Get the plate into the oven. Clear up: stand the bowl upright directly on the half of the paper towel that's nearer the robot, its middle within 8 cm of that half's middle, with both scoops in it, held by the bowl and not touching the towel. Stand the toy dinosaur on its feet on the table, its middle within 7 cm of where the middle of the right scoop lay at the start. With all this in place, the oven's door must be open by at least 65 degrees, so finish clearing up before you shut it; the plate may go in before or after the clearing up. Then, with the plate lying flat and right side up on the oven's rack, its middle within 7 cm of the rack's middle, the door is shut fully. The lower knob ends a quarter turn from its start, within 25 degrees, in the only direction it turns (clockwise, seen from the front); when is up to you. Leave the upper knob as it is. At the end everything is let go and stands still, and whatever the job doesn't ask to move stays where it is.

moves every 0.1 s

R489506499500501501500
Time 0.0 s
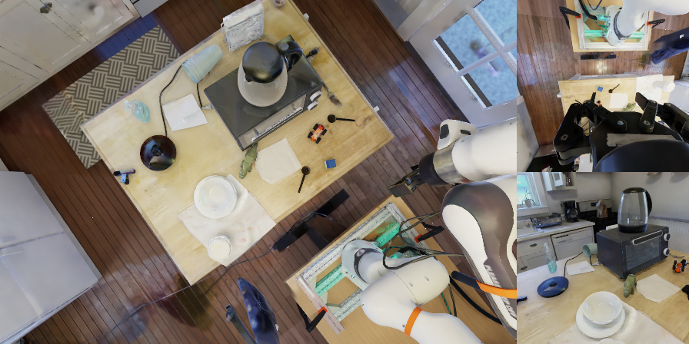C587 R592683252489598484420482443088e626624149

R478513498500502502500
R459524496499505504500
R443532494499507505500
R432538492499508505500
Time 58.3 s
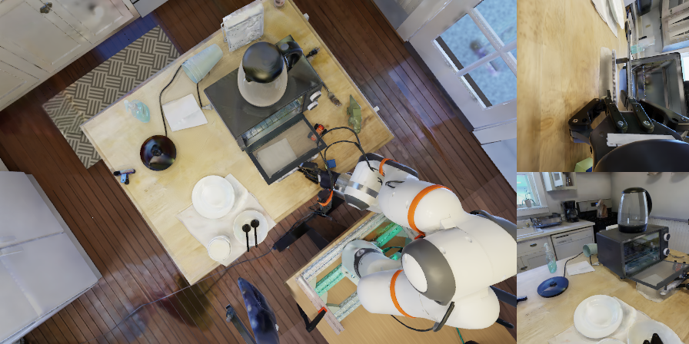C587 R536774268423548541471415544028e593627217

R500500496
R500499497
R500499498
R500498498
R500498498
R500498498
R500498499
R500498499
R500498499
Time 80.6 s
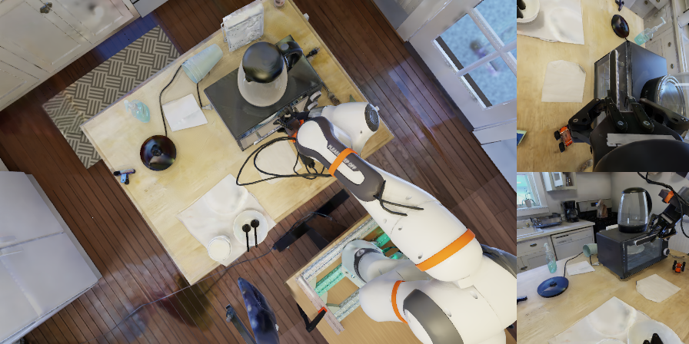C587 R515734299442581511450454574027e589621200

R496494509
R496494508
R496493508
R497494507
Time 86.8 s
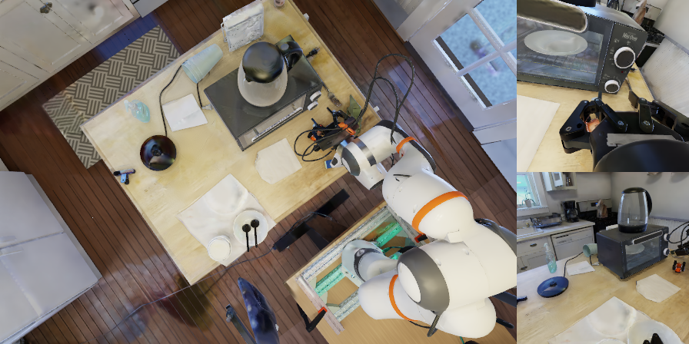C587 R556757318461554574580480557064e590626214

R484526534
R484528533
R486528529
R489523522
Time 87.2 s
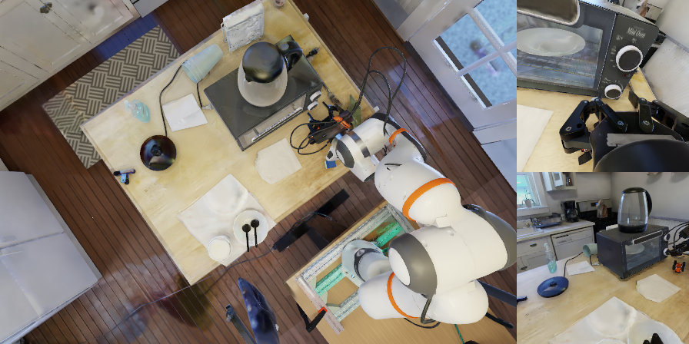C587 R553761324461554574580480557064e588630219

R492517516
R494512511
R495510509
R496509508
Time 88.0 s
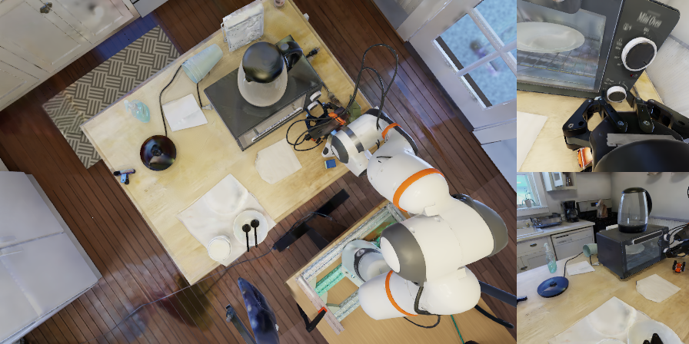C587 R551765327461554574580480557047e586633224

R503499501500500499460e495499497
R501498499500500500460e495499497
R501498499500500500460
R501498499497501506460
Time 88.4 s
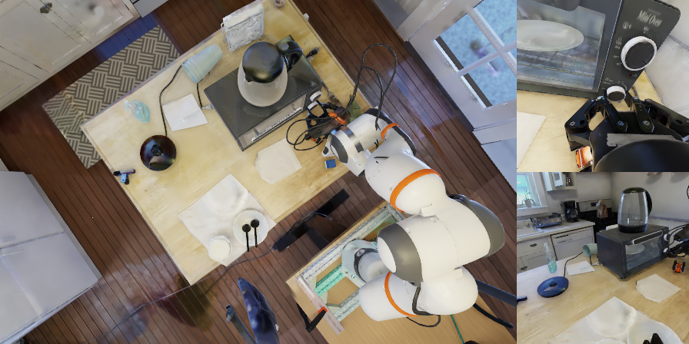C587 R551766328461555574580479557043e585633223

R500498499493502511490
R500498499490502516490
R500498499487503519490
R500498499487503521490
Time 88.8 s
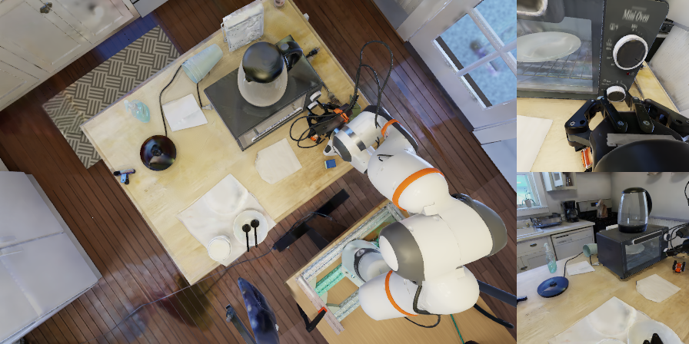C587 R551766328457556571582492556043e585633224

R500498499486503521490
R500498499487503522490
R500498499487503522490
R501498499487504522490
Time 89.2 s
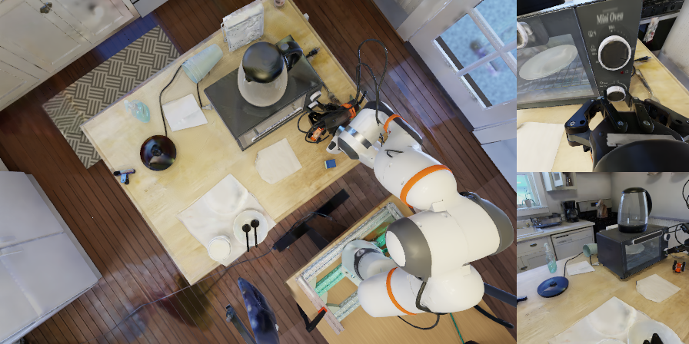C587 R551766327448556565583515553043e589634225

R501498499486504522490
R501498499486504523490
R501498499486504523490
R501498499486504523490
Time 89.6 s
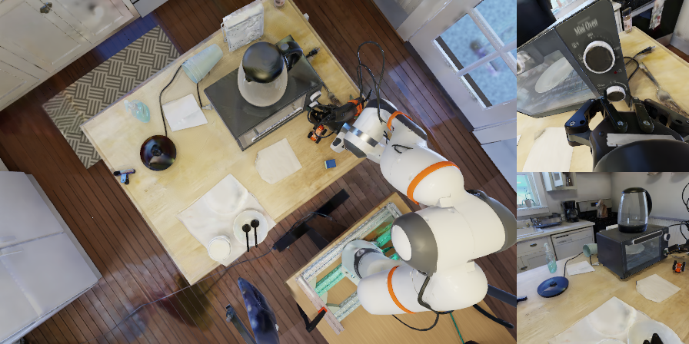C587 R551765327439552559579540546043e593635227

R501498499486504523490
R501498499486504523490
R501498499485504523490
R501498499485504523490
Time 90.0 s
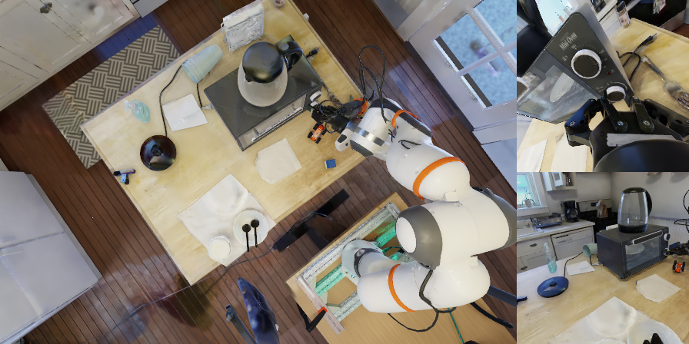C587 R550765327432547556572558538043e595636229

R501498500485504523490
R501498500485504523490
R502498500485504523490
R502498500485503522490
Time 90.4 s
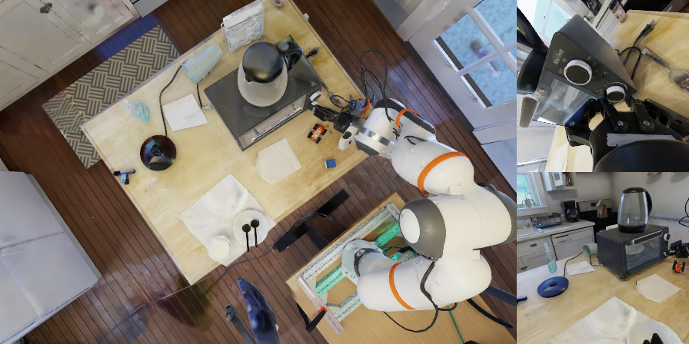C587 R550765327424539553557578525043e599638232

R502498500485503522490
R502498500485503522490
R502498500486503521490
R502499500489502516490
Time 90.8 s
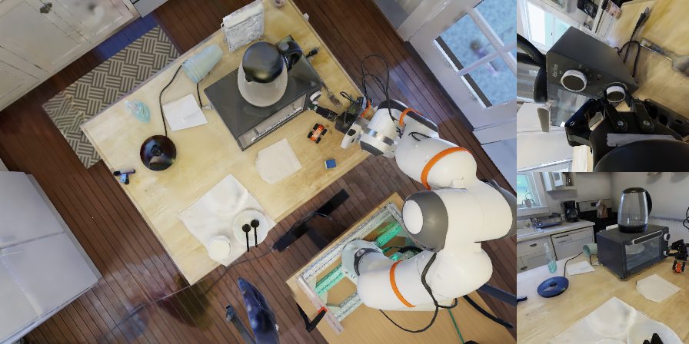C587 R550765327420531551542590513043e602641235

R502499500493501510490
R502499500496500506490
R502499500497500504490
R502500500497500504490
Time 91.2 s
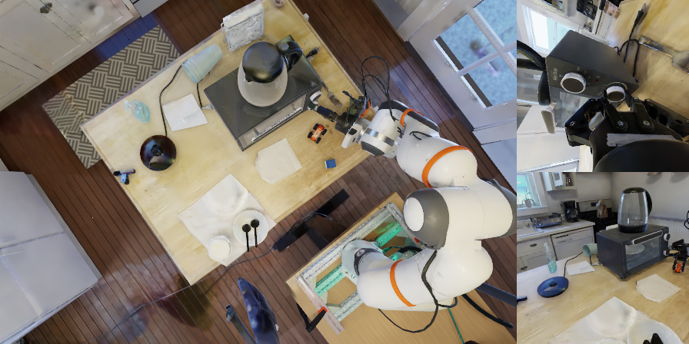C587 R550765327419529551539592510043e603642235

R502499500497500504490
R502500500498500503490
R502500500
R502500500
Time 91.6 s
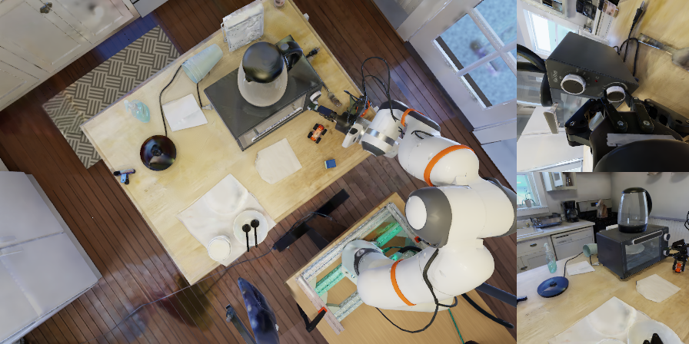C587 R550765327418527550536593508043e604642236

R502500500
R502500500
R502500500
R502500500
R502499500500500500523
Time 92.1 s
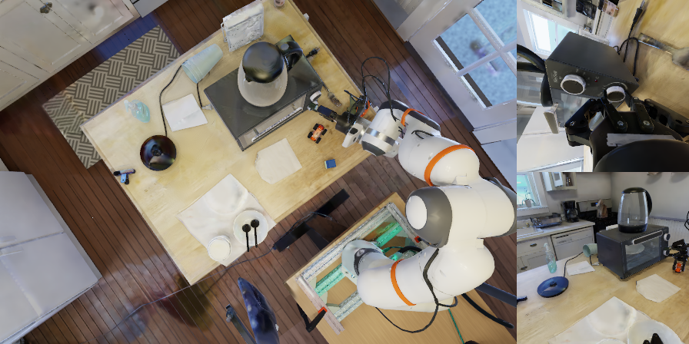C587 R550765327418527550536593508043e604642236

R502499500500500500523
R502499500500500500523
R500499499500499500517
R494500497500498500509
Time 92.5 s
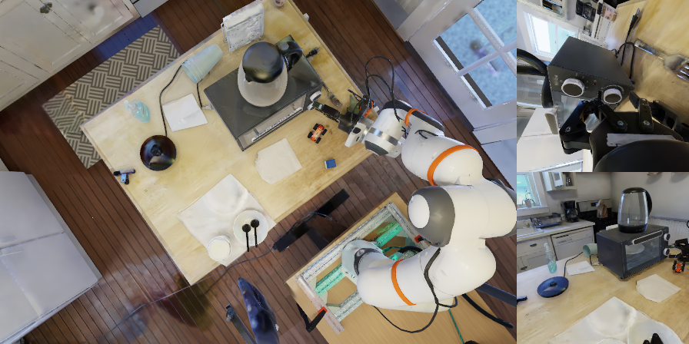C587 R553765328419527551536593507065e605642236

R490499496
R498496492
R508494488
R520489483
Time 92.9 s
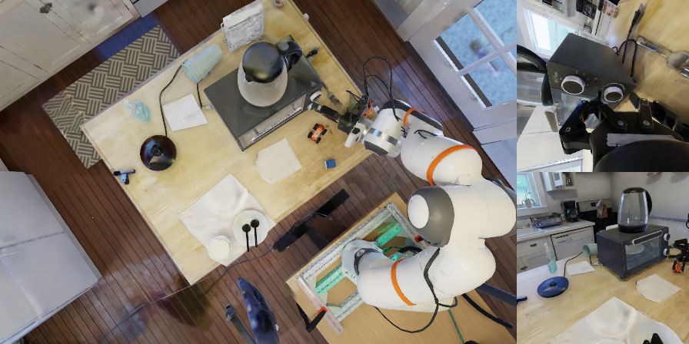C587 R552765327418527550536593508066e605642236

R529483479
R529467478
R525452479
R519446481
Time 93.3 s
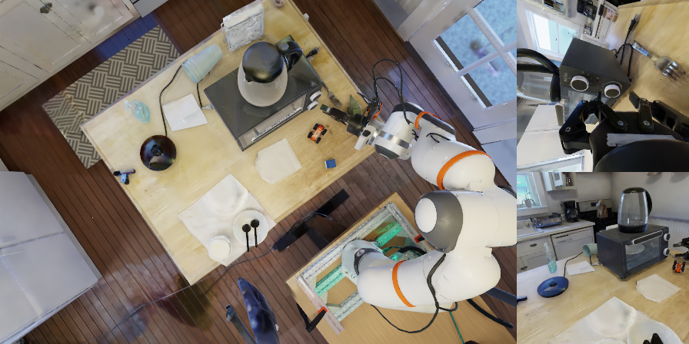C587 R560760324417527549536593508066e607638232

R513446481
R508460483
R506475484
R504488486
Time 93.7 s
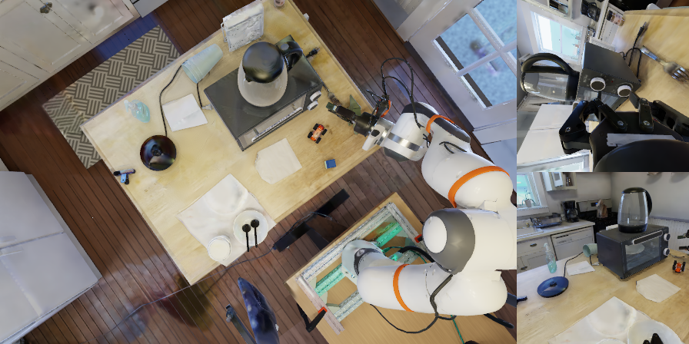C587 R562749322417527549535593509066e607632224

R504495488
R504496491
R504495492
R504494494
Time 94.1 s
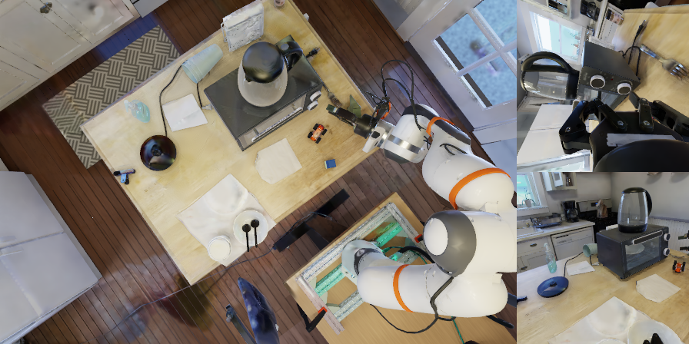C587 R562750320417527549535593508066e607631223

R503494496
R502495497
R500498499
hold
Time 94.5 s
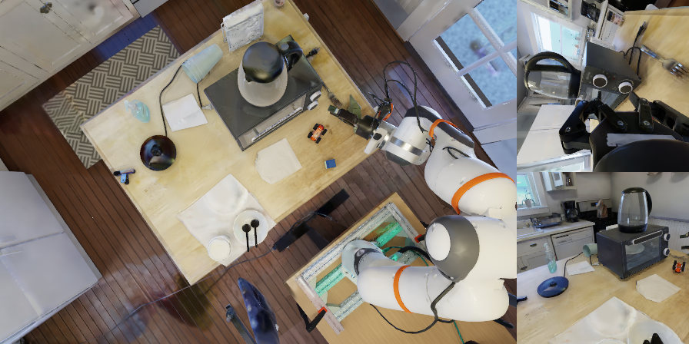C587 R563748319418527550535593508066e607630221

R499502501
R500503501
R500503501
R499503501
R500503501
R500503502
R500503502
R500503502
R500502502
R500502502
R499502502
R499501502
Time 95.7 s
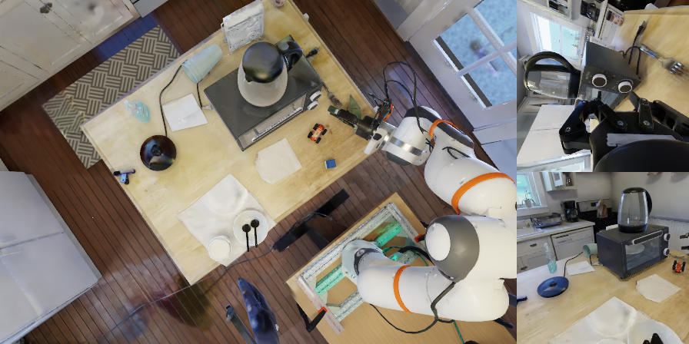C587 R563748319418527550535593508066e607630221

R499501502
R499500502
R499500502
hold
hold
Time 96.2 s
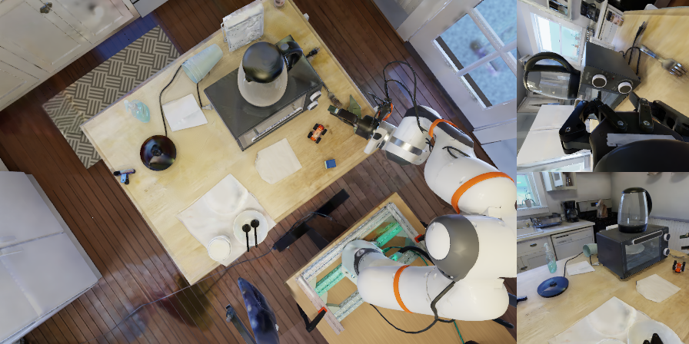C587 R563748319418527550535593508066e607630221

hold
hold
hold
hold
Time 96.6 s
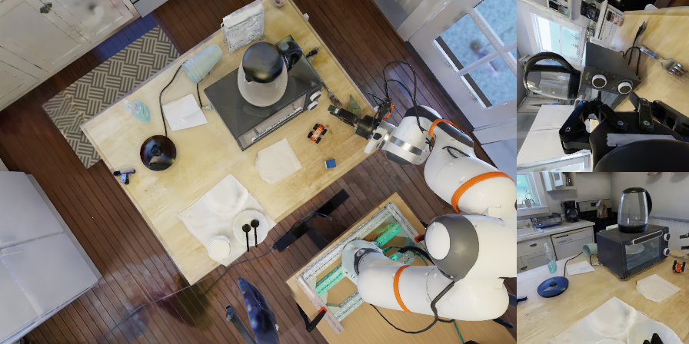C587 R563748319418527550535593508066e607630221

done
